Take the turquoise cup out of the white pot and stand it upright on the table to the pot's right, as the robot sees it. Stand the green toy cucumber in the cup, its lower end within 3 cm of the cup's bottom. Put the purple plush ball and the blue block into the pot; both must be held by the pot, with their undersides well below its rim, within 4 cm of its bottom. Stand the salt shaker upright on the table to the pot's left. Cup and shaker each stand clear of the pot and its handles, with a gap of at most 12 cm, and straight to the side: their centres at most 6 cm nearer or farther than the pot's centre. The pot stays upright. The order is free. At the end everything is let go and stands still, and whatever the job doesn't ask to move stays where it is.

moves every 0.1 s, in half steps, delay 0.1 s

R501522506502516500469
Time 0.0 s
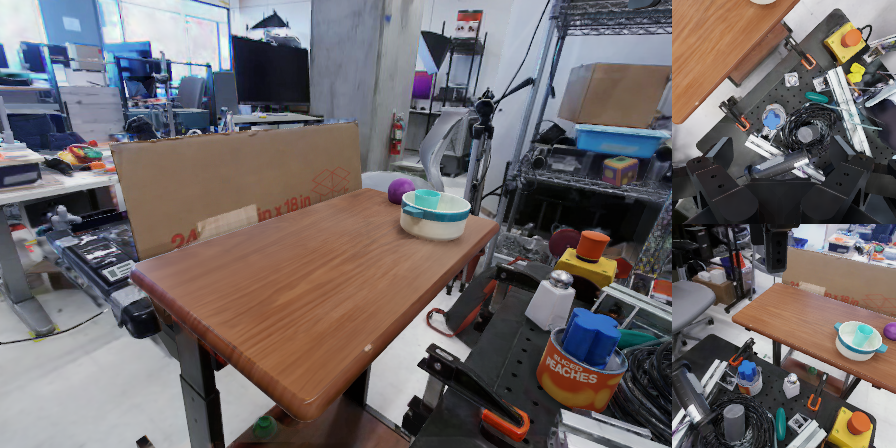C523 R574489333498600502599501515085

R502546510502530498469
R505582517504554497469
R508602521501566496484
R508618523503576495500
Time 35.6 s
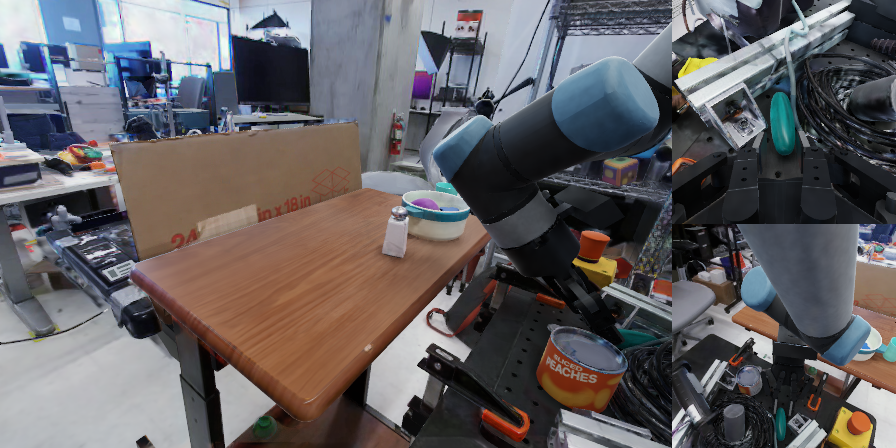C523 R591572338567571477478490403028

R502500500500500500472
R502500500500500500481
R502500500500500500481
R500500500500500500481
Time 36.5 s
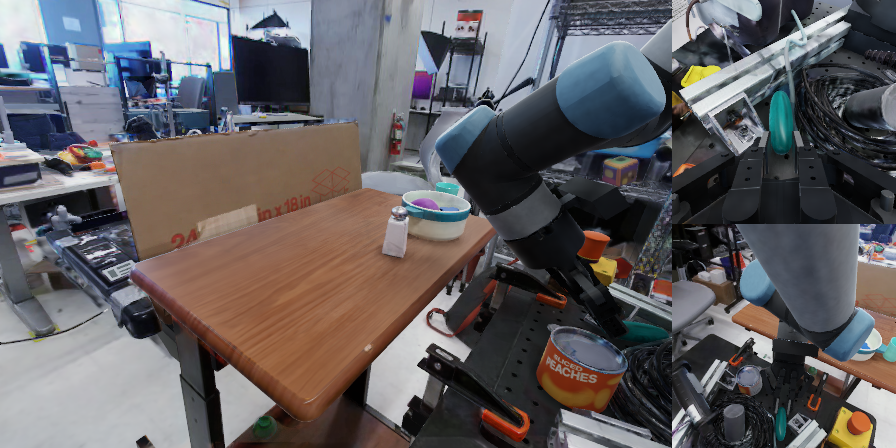C523 R592566338567571477477491403019

R493382519546540519490
R488384528550546520490
R482392550554548521490
R478400564554548520490
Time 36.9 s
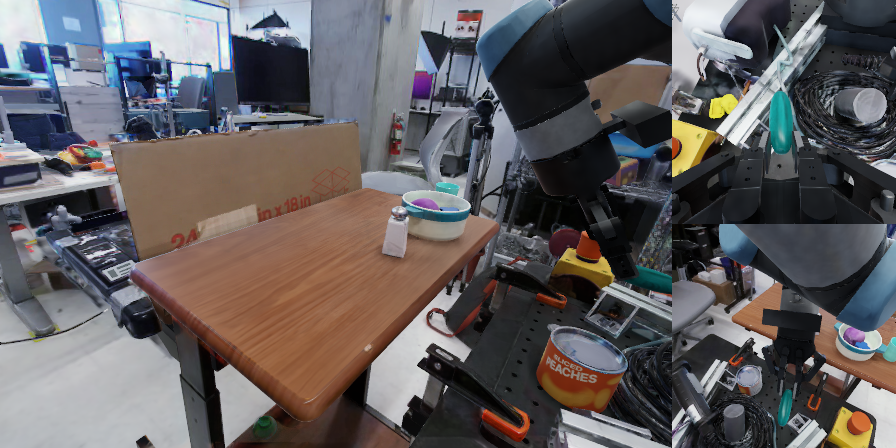C523 R590545343553584485452514413019

R472420590554546521490
R468436601552548522490
R464462613554548521490
R463474618554548521490
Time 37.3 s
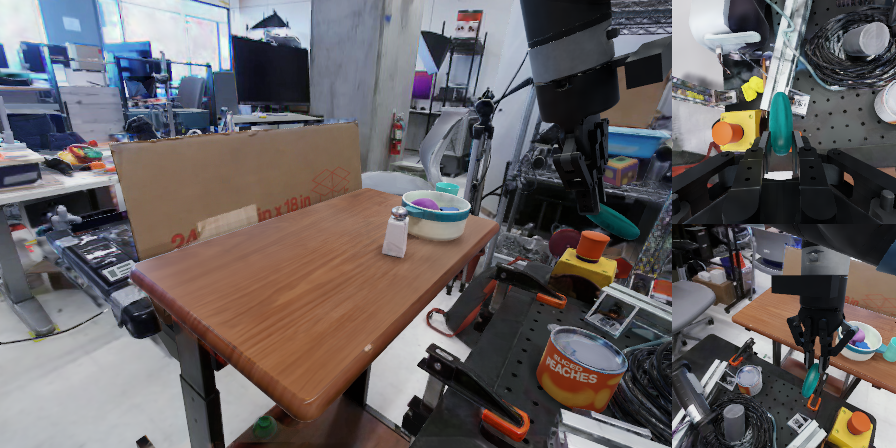C523 R584533360539592501427531439019

R463488622554546521490
R463492622552546522490
R463498622552548520490
R463498622552548520490
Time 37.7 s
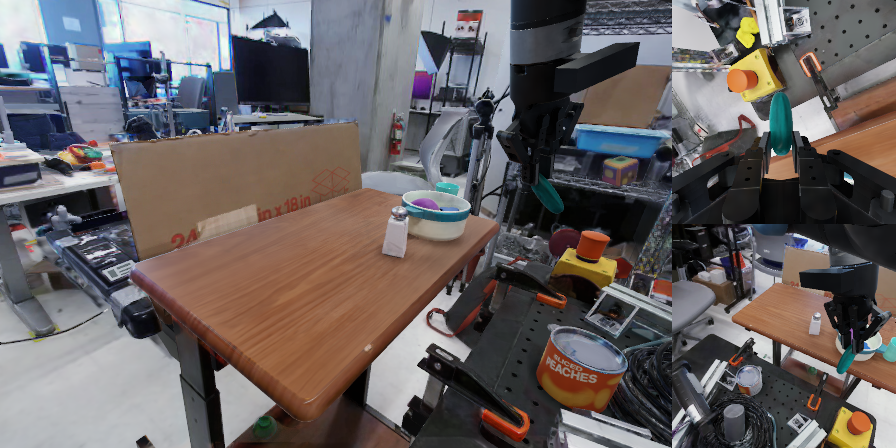C523 R578532381530593522410535475019

R463500622554548520490
R463498620554546521490
R463500620552548522490
R463498620552546522490
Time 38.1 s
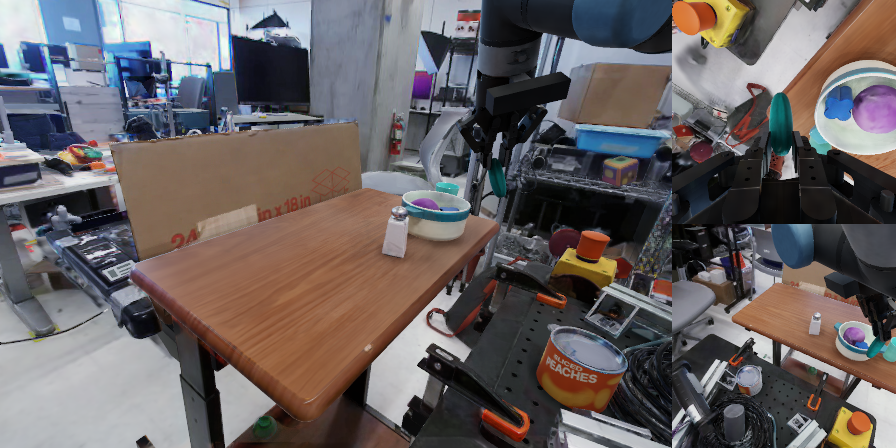C523 R571532403528585544404524514019

R464500615550546520490
R465498609550544518490
R473500583537534514490
R478500562528524510490
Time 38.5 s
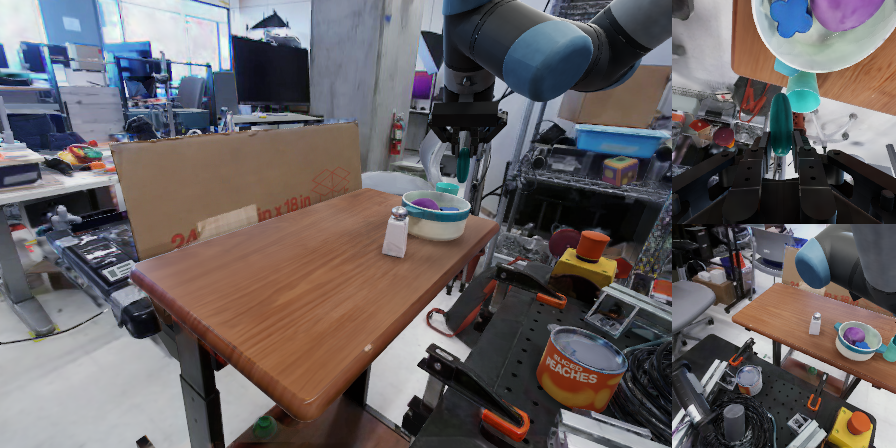C523 R565531422533573560410504544019

R489500530513510504490
R494500513506504501490
hold
hold
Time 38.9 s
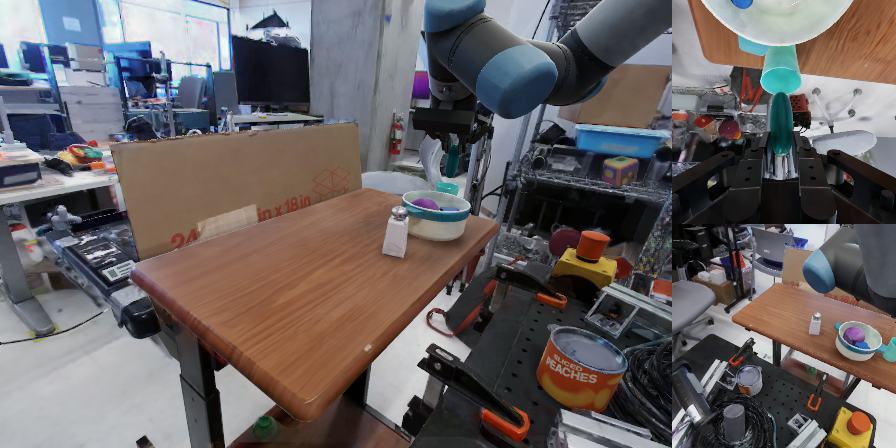C523 R564531426534570562412500548019

R498518500
R498536500
R498556500
R500560498
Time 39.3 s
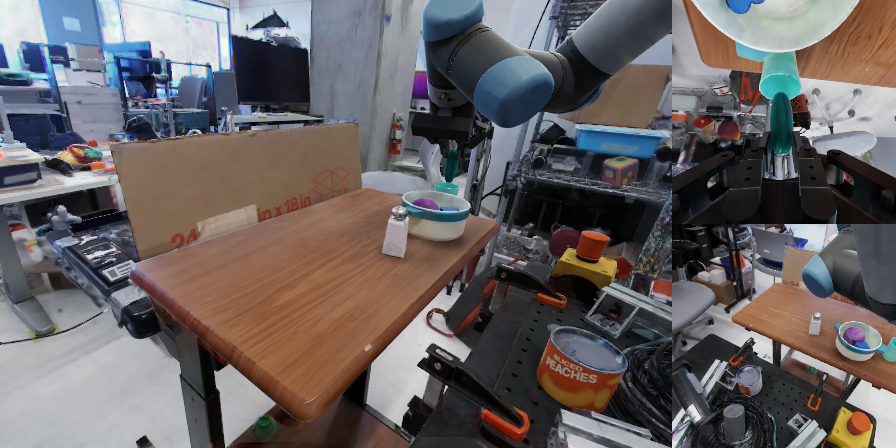C523 R564536426534570562412500548019

R500558498
R500554498
R500540498
R500530498
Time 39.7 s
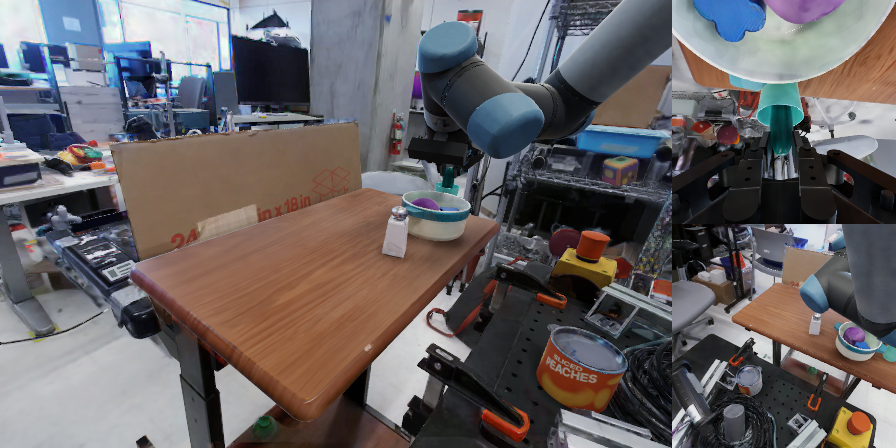C523 R564545426534570562412500548019

R500514498
R500510498
R500504498498500500517
R500504498498500500517
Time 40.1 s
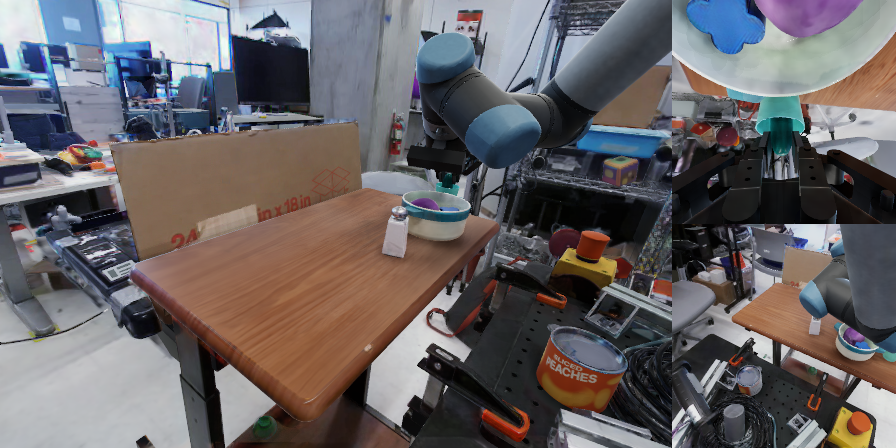C523 R564547426534570562412500548019

R500502498498500500517
R500498500500500500511
hold
hold
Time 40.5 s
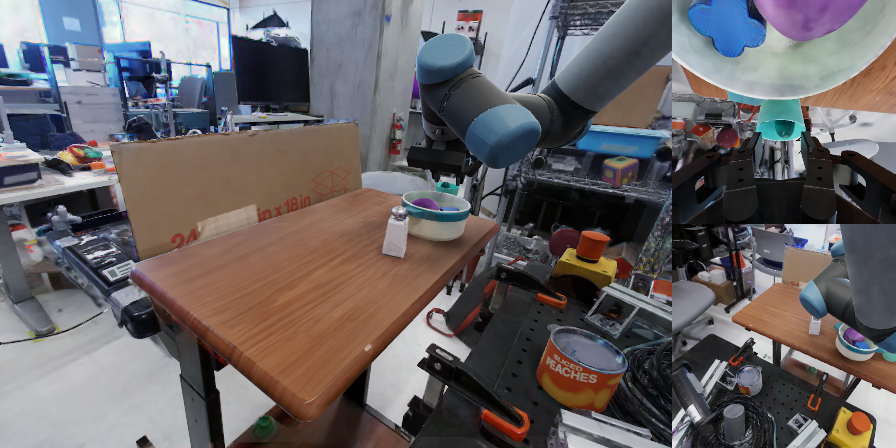C523 R564547426534571562412500548036

hold
R497484494
R494468489
R486442476500500500540
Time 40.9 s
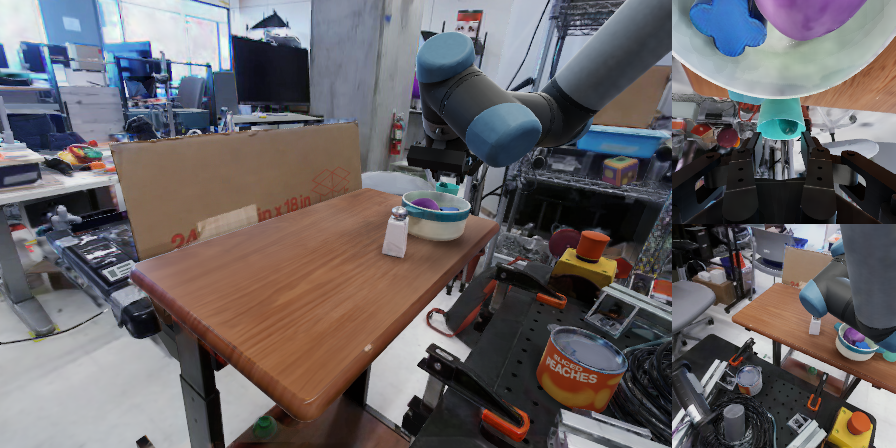C523 R564545425534571562412500548036

R482428466500500500540
R477422461500500500540
R480428463502500500537
R483446472502500500525
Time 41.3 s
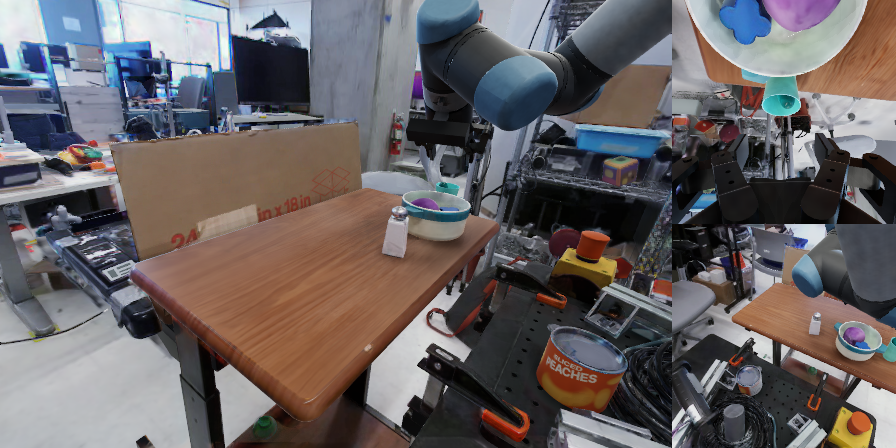C523 R560533419534571562412501548071

R489458480502500500514
R494480489
R497488494
R498496500
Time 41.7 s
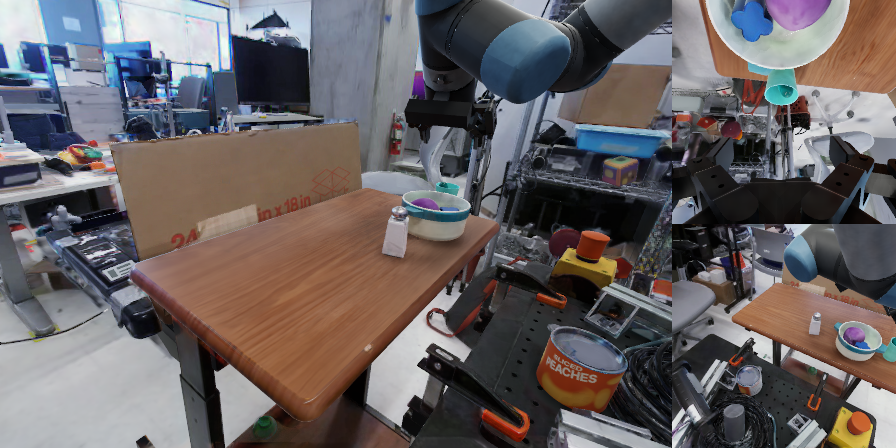C523 R559528417535570562412501548085

hold
hold
hold
hold
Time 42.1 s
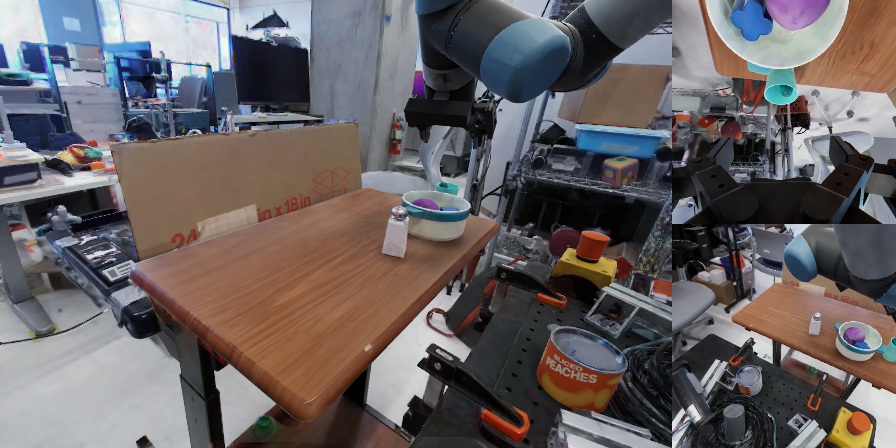C523 R559528417534570562412500548085

hold
hold
hold
hold
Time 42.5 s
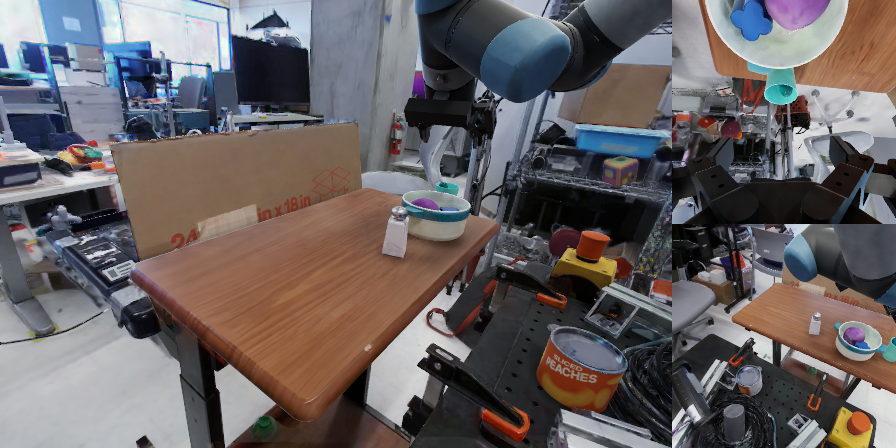C523 R559528417534570562412500548085

hold
hold
hold
hold
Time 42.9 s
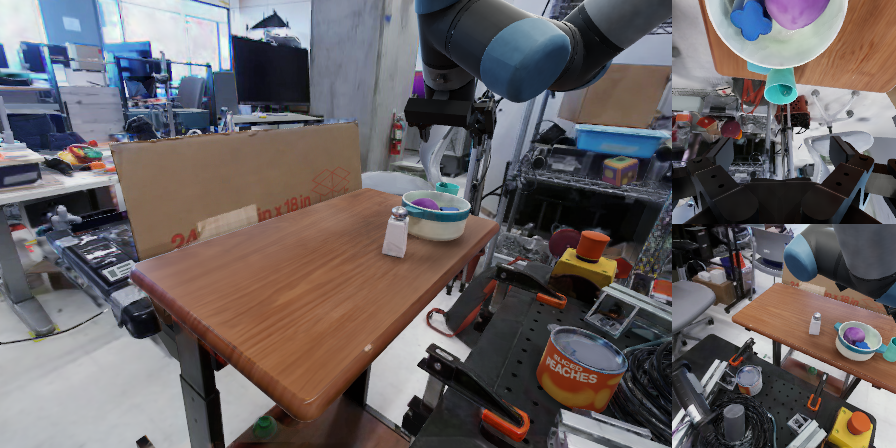C523 R559528417534570562412500548085

done
